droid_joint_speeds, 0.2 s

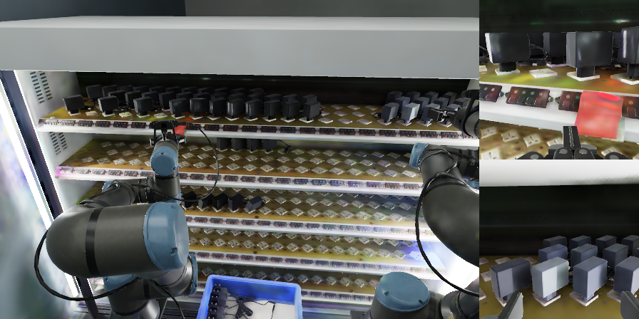R joints -112 -68 -120 0 113 -3, 439 -595 571, 99 0 -11, 1 -100 0, 88. L joints -77 -58 -143 12 92 0, 437 355 445, 96 24 -13, 24 -97 0, 0. Camera -563 0 889, 88 8 -47, 9 -100 0

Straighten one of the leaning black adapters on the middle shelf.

[0.00, 0.00, 0.00, 0.00, 0.00, 0.00, 0.00, -0.63, -0.78, -0.36, 1.09, 0.58, -0.08, 1.00]
